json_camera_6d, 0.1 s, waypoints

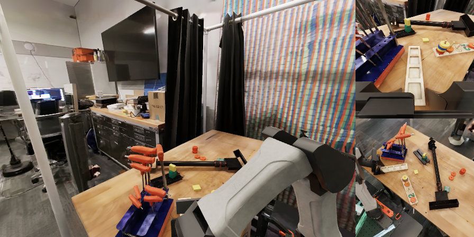R 44 368 404, -6 36 93, 100 -5 8, 68. Camera 470, -2 -97 -24
{"arm": {"position": [0.044, 0.368, 0.404], "rotation": [-0.073, -0.933, 0.351, 0.996, -0.048, 0.081], "gripper": 0.068}}

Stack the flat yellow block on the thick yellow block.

{"arm": {"position": [0.042, 0.364, 0.405], "rotation": [-0.070, -0.941, 0.332, 0.995, -0.043, 0.087], "gripper": 0.068}}
